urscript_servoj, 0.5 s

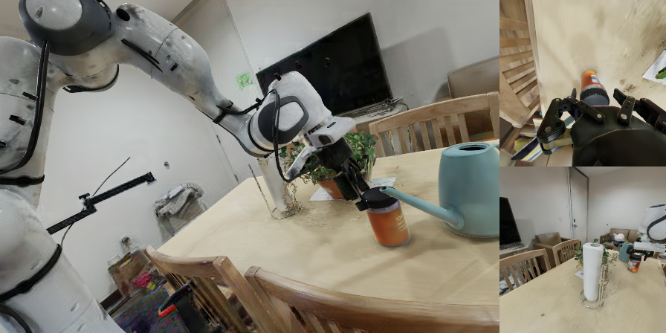R joints 9 34 -22 -116 0 158 51, 617 -173 116, 11 -22 -97, 87 49 -1, 84. Camera 163 -541 429, 47 85 -22, 76 -52 -39
servoj([0.1542, 0.5913, -0.3915, -2.0332, -0.0043, 2.7521, 0.8814])
rq_move(0)

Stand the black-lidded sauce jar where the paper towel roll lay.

servoj([0.0791, 0.6956, -0.3526, -1.9427, 0.0212, 2.7907, 0.8364])
